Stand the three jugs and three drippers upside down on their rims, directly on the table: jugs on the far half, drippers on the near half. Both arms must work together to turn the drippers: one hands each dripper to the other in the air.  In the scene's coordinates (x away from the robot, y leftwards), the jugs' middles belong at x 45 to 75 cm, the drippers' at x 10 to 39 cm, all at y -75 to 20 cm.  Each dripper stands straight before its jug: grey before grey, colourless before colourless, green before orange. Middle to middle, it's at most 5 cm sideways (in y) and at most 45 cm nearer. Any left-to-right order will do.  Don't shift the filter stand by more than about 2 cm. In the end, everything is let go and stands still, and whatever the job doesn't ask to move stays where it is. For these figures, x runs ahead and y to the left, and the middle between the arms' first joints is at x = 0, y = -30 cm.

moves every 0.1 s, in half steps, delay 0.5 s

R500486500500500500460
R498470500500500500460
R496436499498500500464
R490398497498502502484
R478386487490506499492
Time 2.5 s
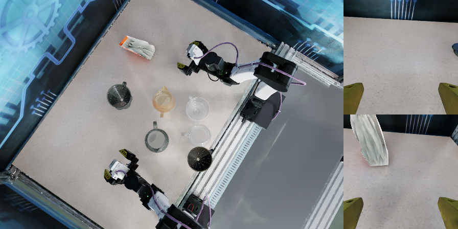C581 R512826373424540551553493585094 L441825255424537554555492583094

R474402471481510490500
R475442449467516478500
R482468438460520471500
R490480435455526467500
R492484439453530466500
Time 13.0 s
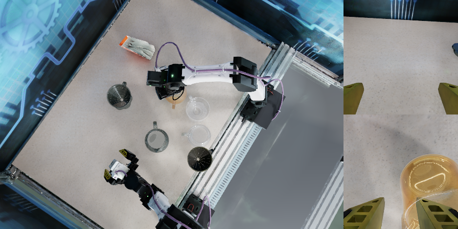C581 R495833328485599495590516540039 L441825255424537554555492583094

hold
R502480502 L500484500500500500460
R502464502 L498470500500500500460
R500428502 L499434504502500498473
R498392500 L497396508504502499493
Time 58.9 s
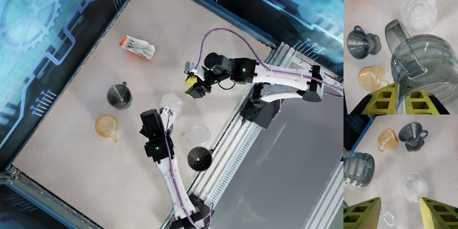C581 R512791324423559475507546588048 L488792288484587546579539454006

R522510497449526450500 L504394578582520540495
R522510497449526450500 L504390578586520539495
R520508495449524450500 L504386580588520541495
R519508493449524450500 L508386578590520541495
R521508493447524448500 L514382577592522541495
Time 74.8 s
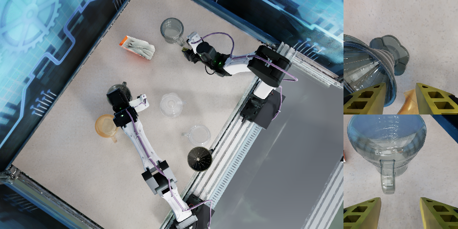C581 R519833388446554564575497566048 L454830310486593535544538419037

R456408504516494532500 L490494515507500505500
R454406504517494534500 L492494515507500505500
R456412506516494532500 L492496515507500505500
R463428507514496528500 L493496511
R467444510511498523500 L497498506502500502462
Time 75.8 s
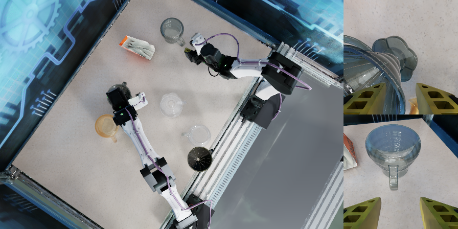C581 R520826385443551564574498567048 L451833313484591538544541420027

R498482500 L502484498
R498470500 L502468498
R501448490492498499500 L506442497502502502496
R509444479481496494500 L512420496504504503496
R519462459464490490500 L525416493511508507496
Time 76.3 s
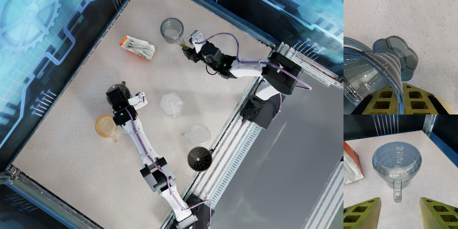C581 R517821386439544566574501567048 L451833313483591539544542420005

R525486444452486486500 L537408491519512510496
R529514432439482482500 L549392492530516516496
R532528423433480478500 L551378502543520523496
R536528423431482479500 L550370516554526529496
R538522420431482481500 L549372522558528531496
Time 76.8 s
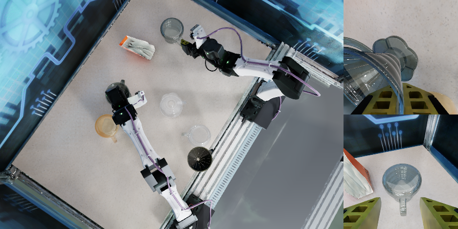C581 R515804386434537566572507569048 L451829314483590539543543421005

R538516418429480483500 L550376526560530531496
R538512418429480485500 L550376528563530532496
R538508416429480485500 L552374528565530532496
R535502413430480487500 L556370525565530534496
R535498411430480487500 L556366525565530534496
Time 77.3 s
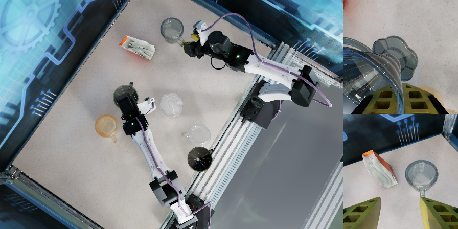C581 R515793376426549546563529572048 L461821309480584550535553423005

R535494411430480489500 L557366523567530534496
R535494413430480489500 L559366519567530534496
R535494413430478487500 L560370514567530536496
R533492413428478487500 L562368514567530536496
R531490413428478487500 L562366512569530535496
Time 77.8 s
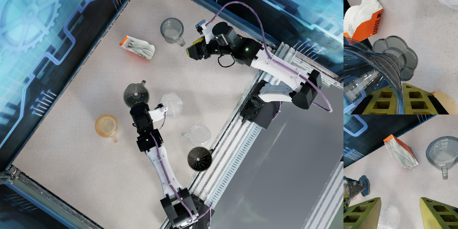C581 R517786365421559518554553565048 L471812309479566572516575436005

R529492414426478487500 L564364508571530535496
R529490416426478485500 L565364504571530537496
R528484418426478487500 L566364499573530537496
R528478420424478488500 L570362495573528537496
R526478422426480487500 L567362491573528537496
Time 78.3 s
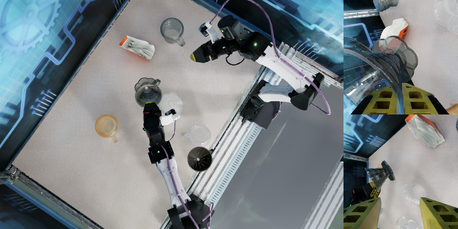C581 R519776351418556487543575550048 L483803311484540590495591458005

R525478428430482487500 L565368488569526535496
R521486441440484488500 L553380485560522531496
R520488449446486487500 L546400484552518528496
R518490455452486488500 L540420483545514522496
R517492459456488488500 L538436483539514521496
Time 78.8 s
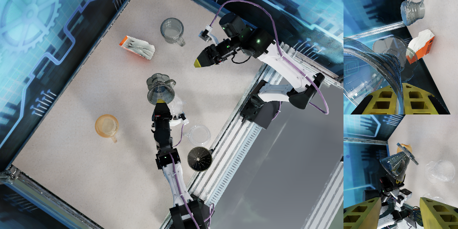C581 R521769339420546462537588530048 L492797313494516598480596483005

R515494464460490487500 L534448483533512518496
R516498466464490487500 L530448482530510516496
R514502470468490488500 L524452481526508515496
R514502470470490490500 L524456481526508515496
R514500470472490489500 L524460481524508515496
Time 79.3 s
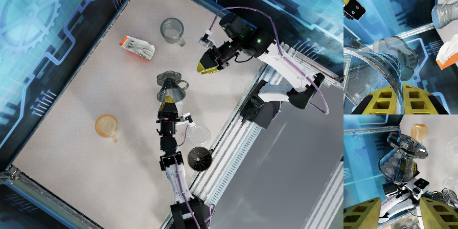C581 R523763331422535447534593511048 L499785314504491600469594510005

R514500470473490491500 L526462481524508515496
R513504476477492491500 L522464481522506513496
R512508482479494491500 L518464482520504512496
R508514485483494490500 L514468482515504510496
R506518487485494490500 L512470482515502510496
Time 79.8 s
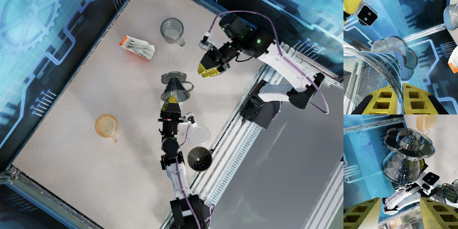C581 R524761327424529441535594501048 L502782314508483598465592519005

R507518489485494492500 L512472482513502508496
R507518489485494492500 L510474483513502508496
R507520491487496490500 L508474485511502507496
R505516493491498491500 L506474487511502507496
R503512496493498493500 L505476489509502505496
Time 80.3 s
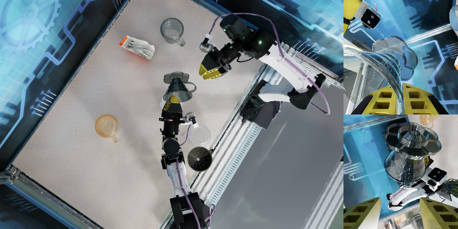C581 R525759325425526439535594497048 L504781314511479597464590524005

R503510496493498493500 L503480492506500503496
R502508498495500495500 L499484494
R500506500 L499488496
R500506500 L499490496
L500496498
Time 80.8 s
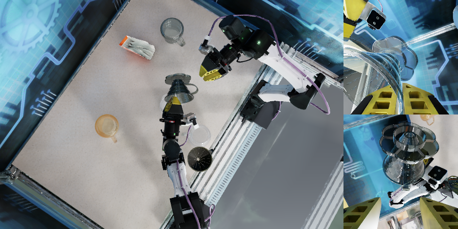C581 R525760324427524437536593494048 L505780312512476596461588527005

hold
L498504502
L498504502
L498504502
L498504502
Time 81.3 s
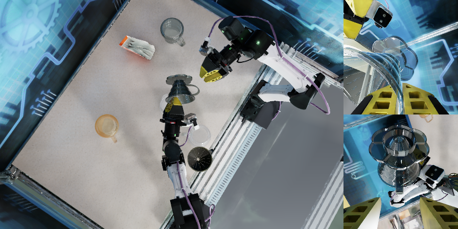C581 R526761323427524436538592492048 L505777312513473595460587530005

L498504502
L498504502
L498504502
L498504502
L498504502
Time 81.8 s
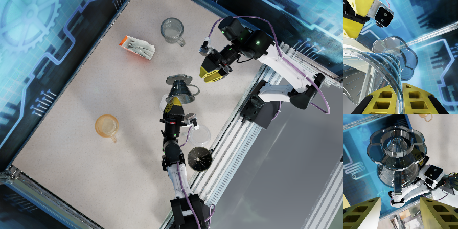C581 R526761323427524436538592491048 L505777311513473595460587530005

L498504502
R498498496 L498504502
R495498493 L498504502
R487498479502504502500 L498504502
R482492472507506505500 L498504502
R484488482507508507500 L498504502
R475482493507510509500
R468488500505510509500
R467492496505508507500
R471490496507508509500
R474484499507510511500
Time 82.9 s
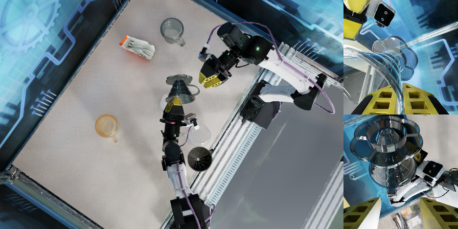C581 R526763318430525433542590490048 L505777311513473595460587530005

R476484499507510511500
R476486501507508511500
R476486501507508511500
R478486505507508511500
R483486508507506511500
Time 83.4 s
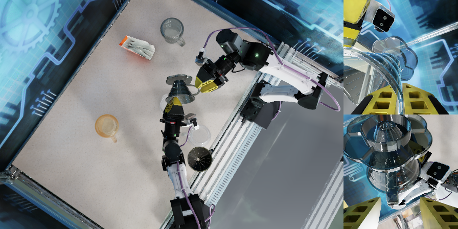C581 R522764314429525434542590489048 L505777311513474596460587529005

R487484510507506511500
R489484511507506511500
R489486511507506511500
R489484509507506511500
R491486509505504509500
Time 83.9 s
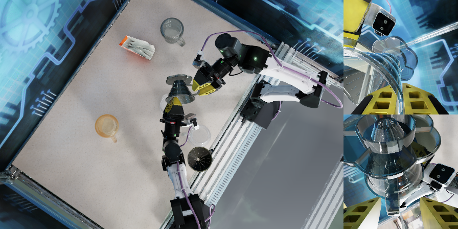C581 R520764312428525435542590489048 L505777311513474596460587529005

R495490505503504508500
R498492502
R500496502
hold
hold
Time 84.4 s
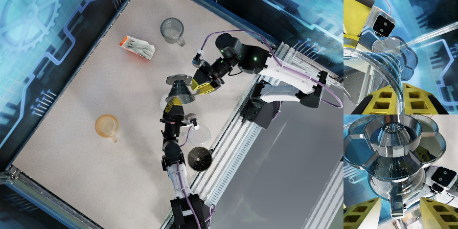C581 R518763313426525437539591490048 L505777311513474596460587529005

hold
hold
hold
hold
hold
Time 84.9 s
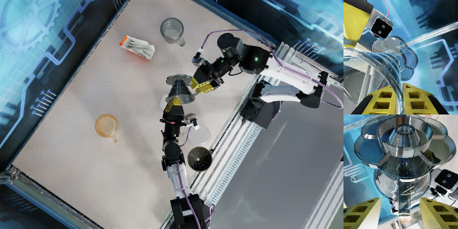C581 R518762314425523438536593490048 L505777311513474596460587529005

R500500500500498498460
R500502500500498498460
R500500498500498498473
R500498498500498500487
R500498498500498500488
R500498500500500500488
L502502500500500500534
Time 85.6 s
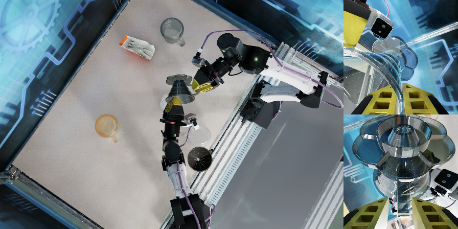C581 R518762314425523438537592490021 L505777312513474596460587529005

L502502500500500500534
L500502500500500500523
hold
hold
hold
L501502496
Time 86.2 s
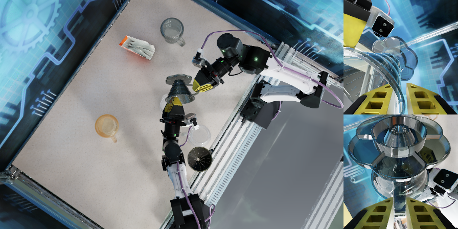C581 R518762314425524438537592490013 L505777312513473595461587530037

L501504492
L498510468
L495516444
R502500504504500501490 L498522420496500499500
R503504508508500501490 L498506404500500498500
R510514519519500504490 L506496419493498493500
R516524532529500504490 L511502444482496486500
R524538547539500505490 L518514469467494478500
R531548550545498504490 L516536482452490472500
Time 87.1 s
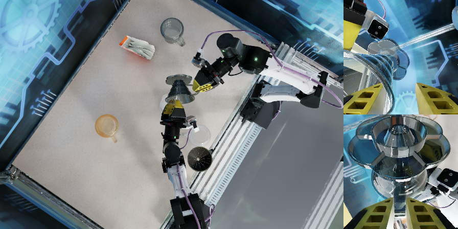C581 R518763314425524438538592490013 L505782308512477597461588526037

R535556550549496504490 L517554490443488467500
R538560547551496504490 L509556495439484468500
R538562545551496504490 L507550493441482467500
R538562547553494503490 L507546489441482467500
R538564547553494501490 L508546485442480469500
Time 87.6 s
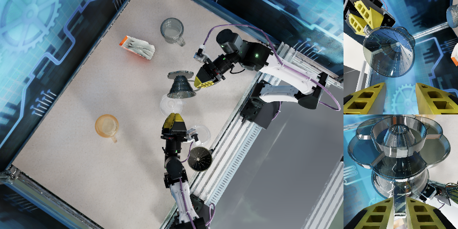C581 R520766319424531442537593502013 L506779296509481598463591520037

R540570547550494500490 L508544481444480469500
R540576547548494498490 L509544477444480469500
R542582545548496498490 L509546475444480469500
R542582543548496498490 L513550474444480469500
R544578543550494500490 L515558476442480469500
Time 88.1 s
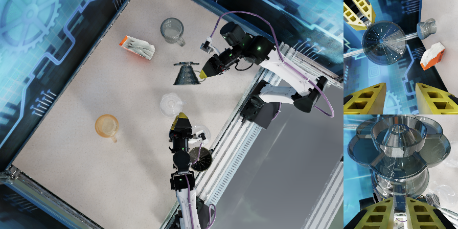C581 R526775332423546456533588533013 L511786296501516599481597485037

R540574547553494503490 L517562472440480469500
R537574550553494503490 L514560470442480469500
R533572552555494505490 L516556468442480469500
R529570555557494507490 L518556465442482469500
R528570559560494508490 L522556465442482469500
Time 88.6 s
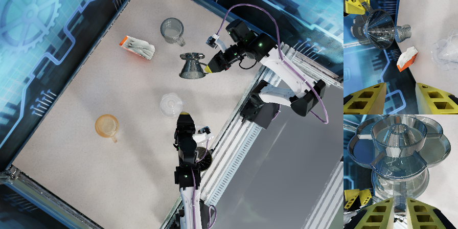C581 R533788342423557470534575556013 L514789296497544590498590456037

R526570561560494508490 L523554463442482469500
R524568561560494508490 L527554460442484469500
R522566564562494508490 L531554458441484467500
R514542547547494508490 L529542458454488474500
R514542547547496508490 L531540456454488474500
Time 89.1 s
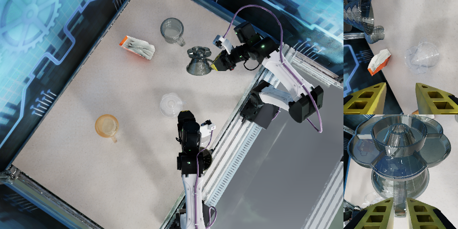C581 R540800351424563485534559573013 L517795295497567574515573434037

R515546551551496507490 L531540456452488472500
R513542541541496507490 L528530464460492475500
R516546544543496507490 L529536460456490473500
R515546553549496508490 L531538456452488470500
R513544541539496507490 L527528460458490475500
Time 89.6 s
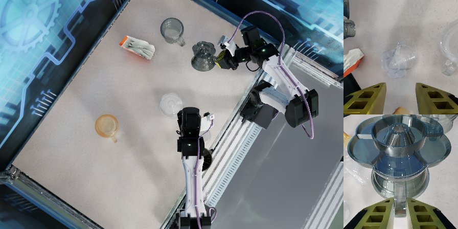C581 R545813360423564501532537587013 L519802295500585553531550419037

R508554531533496506490 L529532458456488473500
R504552530531494508490 L526530452454488474500
R503552524527496507490 L525526456456488473500
R500546516521496507490 L521526457458488475500
R494532513521494509490 L518522453461488477500
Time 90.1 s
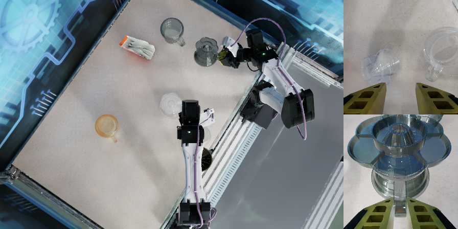C581 R550824368422561516532516593013 L523808295509594534540528413037

R495530509515496508490 L518516455465490480500
R496526502511498509490 L519512457467490482500
R496520501511498509490 L517508458469492482500
R498516498509498509490 L515506460472492483500
R498510496507498507490 L513504460474492485500
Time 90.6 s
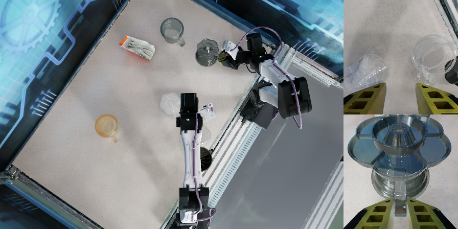C581 R551834372422559521531507595013 L525812294516597520545511411037

R497510494505498507490 L513504460474492487500
R499514490503498506490 L513504460474492485500
R500522486 L513506460474492485500
R502522484 L513508460474492485500
R502520482 L511504460476494487500
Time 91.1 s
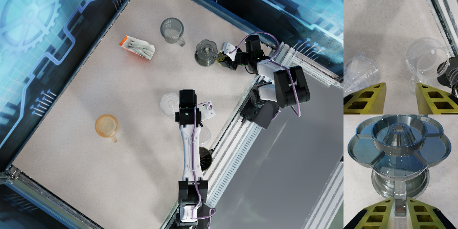C581 R551839373422558523530503595013 L527815294520597513548501412037

R506518481 L509500463478494489500
R506518481 L510498464478494489500
R507518479 L508498465480494488500
R507518479 L509498463480494488500
R508516481494500499490 L508500465481496492500
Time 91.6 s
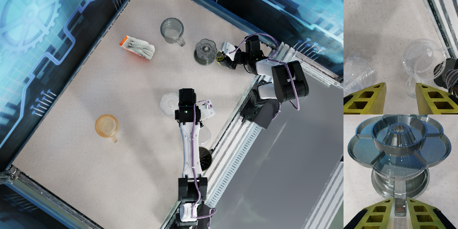C581 R550840375420555524529500596013 L527816293522597509549496413037

R506516483492500499490 L506500469485498494500
R504516483492500497490 L505500479489498495500
R504514485492500497490 L502500488494500499500
R504514485492500497490 L501500494
R504514487492500497490
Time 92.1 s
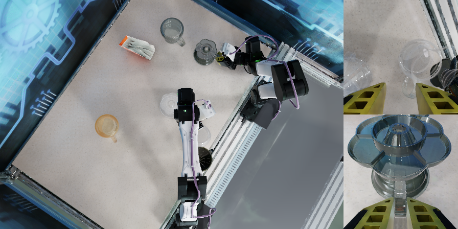C581 R550840374419553525529499596013 L528816292525597506550492414037

R504514487494500497490
R505512489494500497490
R505512489494500497490
R502500498498500498536 L502506502
R499490504502500500536 L506514499
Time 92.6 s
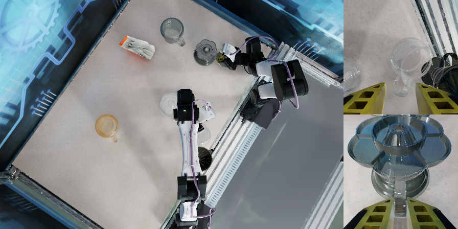C581 R550840374419552525529499596013 L529816289527596500551485415037

R499474508502500502526 L512530496
R495450523511500505500 L517546494
R503432526515500504500 L520554495
R510420529517500506500 L521548505508504501500
R519414526517500506500 L518538512512502500500
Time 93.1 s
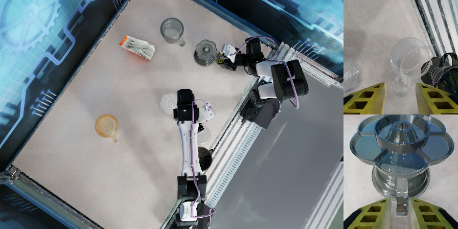C581 R551842372419554523529502596035 L529816289528596500551485415037

R524416517513498506500 L514534512512502500500
R519426508511494507500 L509526511512502500500
R511434505511492509500 L509516511510502501500
R499444506511490509500 L509508511510502501500
R494448513513492508500 L507504509508502501500
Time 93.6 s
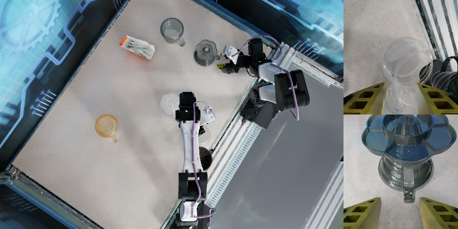C581 R554839370421556524531503595048 L531824286528596495551481416037

R489446524517494510500 L507504505508502501500
R490444530519496510500 L506504503506502501500
R490444534521496509500 L506504503506502501500
R490444534521496509500 L504500503506502501500
R492452529519498508500 L502496504506500501463
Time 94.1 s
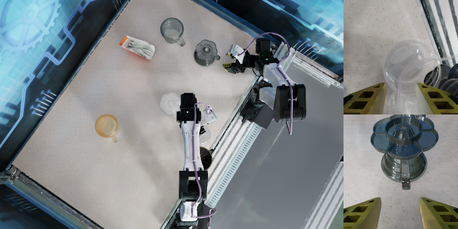C581 R559835368421558523531505595048 L532828287527596497551483416037

R494470519511498507500 L498492502506500501463
R497486508504500503500 L498490502504500501485
R499494506 L499494494500500500493
R499498506 L498492498500500500493
R499498506 L498492498500500500493
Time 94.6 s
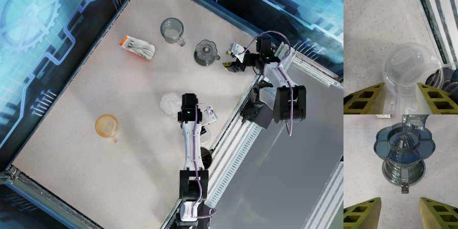C581 R558831370420555523529502596048 L533830287527596498550484415026

R499482506 L498474498
R499466506 L498458498
R501428504 L498422498
R501402494 L496390502
R502386484490500499500 L496378501502496500493
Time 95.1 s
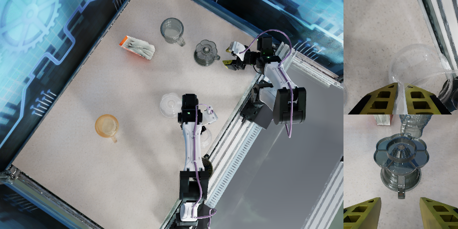C581 R558828371419553524529500596048 L533830288527596500551486415008

R501386474482500498500 L495382491500490498493
R496416456470500502500 L490410483497476492493
R491442445464502505500 L486432484496464488493
R483478432455504510500 L483448492498452484493
R476496426449504515500 L482452502501446480493
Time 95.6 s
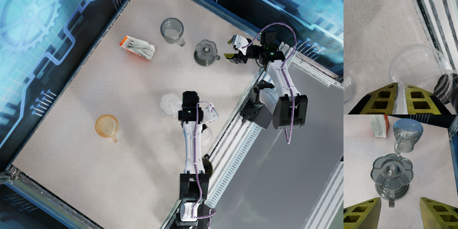C581 R557813376418549529529491595048 L533820290527596502551488415008

R471502429448504517500 L487456510503444477493
R471504433448506519500 L490460513505444475493
R469508435446506519500 L491464521507444473493
R471514435444506519500 L489466528508444471493
R470516439444506517500 L488464532512444468493
